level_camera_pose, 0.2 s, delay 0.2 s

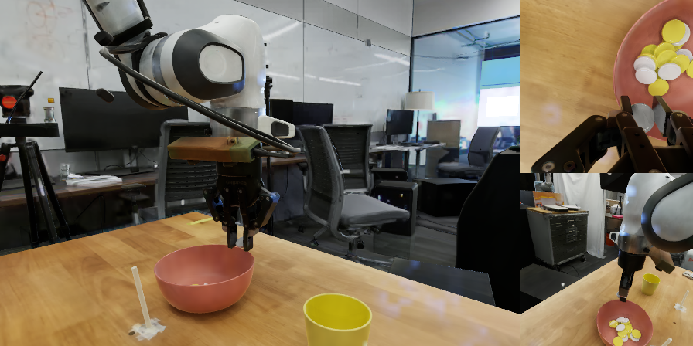R -36 190 522, 0 100 0, -88 0 48, 28. Camera 296, 0 14 99, 100 2 0
R491548380500600500412500548028

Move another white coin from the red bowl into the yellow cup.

R491547380500600500412500547000
